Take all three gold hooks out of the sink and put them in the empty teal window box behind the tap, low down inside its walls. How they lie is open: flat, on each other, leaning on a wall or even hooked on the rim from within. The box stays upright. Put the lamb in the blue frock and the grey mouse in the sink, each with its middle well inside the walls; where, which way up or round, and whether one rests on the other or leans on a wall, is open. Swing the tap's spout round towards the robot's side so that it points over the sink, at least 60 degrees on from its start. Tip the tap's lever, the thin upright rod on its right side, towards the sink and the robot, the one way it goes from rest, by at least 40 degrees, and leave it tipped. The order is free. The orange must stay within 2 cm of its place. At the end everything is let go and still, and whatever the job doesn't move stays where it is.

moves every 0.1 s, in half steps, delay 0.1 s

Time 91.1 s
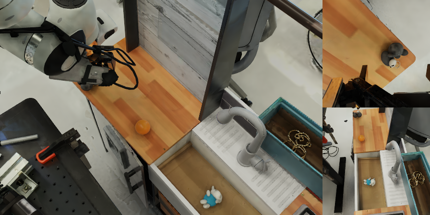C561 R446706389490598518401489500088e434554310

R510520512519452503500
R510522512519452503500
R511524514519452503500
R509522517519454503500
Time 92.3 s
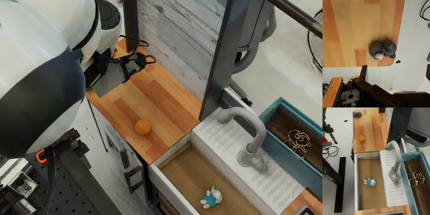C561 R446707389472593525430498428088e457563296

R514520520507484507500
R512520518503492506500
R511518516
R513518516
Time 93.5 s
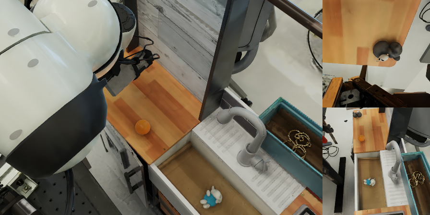C561 R448710392467591525438499422088e461570295

R497494496
R499496496
R499496494
R501496494
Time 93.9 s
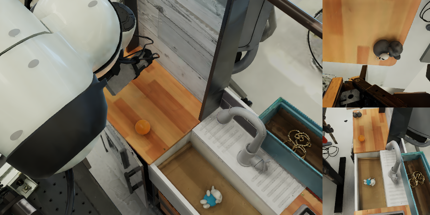C561 R447710392466591525438499422088e461570295

R501496494
R499496494
R499496494
R499496494
R492518501
R487540508496498501500
R481562516496496501500
R479582526496496501500
R487574529
R491574530
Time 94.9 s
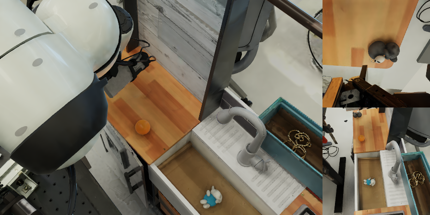C561 R445713391465591523439497421088e461572297

R495572529498498498500
R501558526
R501558524
R498556523
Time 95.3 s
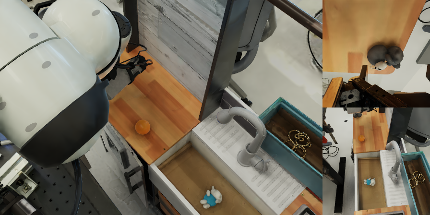C561 R442721393464591522440495420088e460578301

R498554521
R501548518
R501544518
R503542518
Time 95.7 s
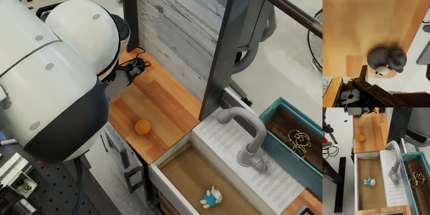C561 R441725395464591521440494420088e460582303

R503544518
R501544518
R499546516
R501542516
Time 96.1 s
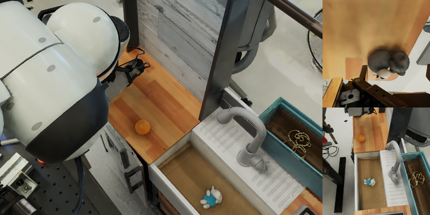C561 R440727395463591521440494420088e459584304

R503536516
R507532515
R508528513
R508528511
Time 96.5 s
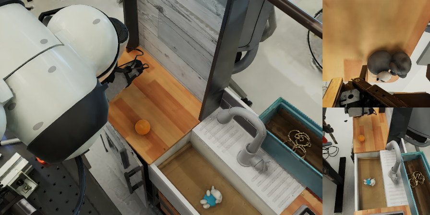C561 R439729396463591521440494420088e459586305

R506524511
R504518509
R501510508
R503502504
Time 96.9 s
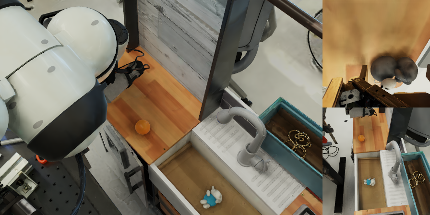C561 R440732397464591520440495420088e458588306

hold
R502496500
R502496498
R499496496
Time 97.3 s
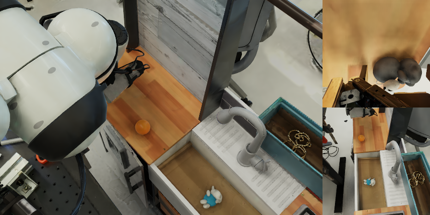C561 R440733398465591521440496420088e458589307

R499496496
R499496496
R499496496
R499496496
R499496496
R499496496500502500460
R499496496500502500460
R499496496500500500460
R497496494500500500460
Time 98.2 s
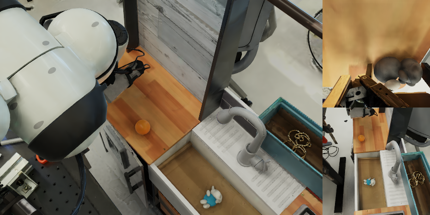C561 R440733398465591522440496420070e458589307

R497496496500500500460
R495500493498500502460
R495498495498500500460
R497498496498500500460
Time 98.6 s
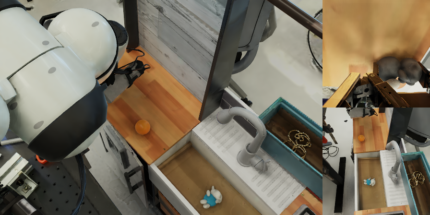C561 R440732398466591522440497420058e458589306

hold
hold
hold
hold
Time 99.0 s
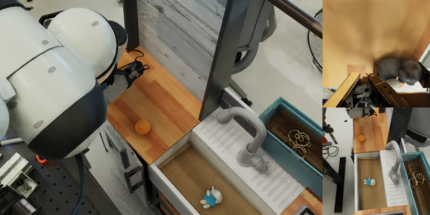C561 R440732397465591522440496420058e458589306

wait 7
R511480496
R525456491
R542430484
R550410474500502502490
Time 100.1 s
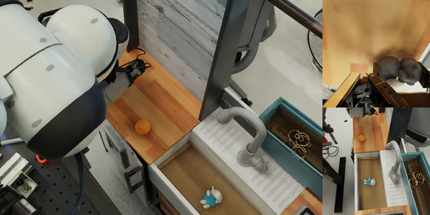C561 R442730397466592521440496420058e458586305

R558414461498510500490
R559426448498516500490
R549444448496518501490
R546462442496524501490
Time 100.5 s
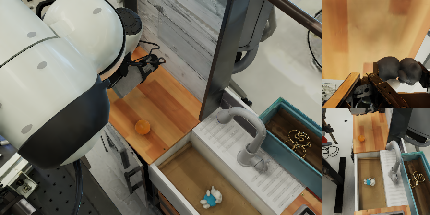C561 R452720394469592522437497423058e461578300

R550474442494530499490
R558482438493534497490
R543488457497526496490
R547486459499528494490
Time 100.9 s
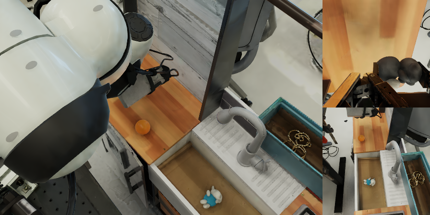C561 R461716384471594521428493431058e462571295

R551486456499530494490
R561486448497534493490
R547486460499526494490
R551486460499528494490
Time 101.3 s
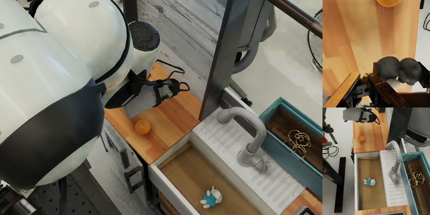C561 R470715375477595521418493444058e462566292

R555486457499530494490
R564486449499534492490
R546490463499526494490
R547490460499526494490
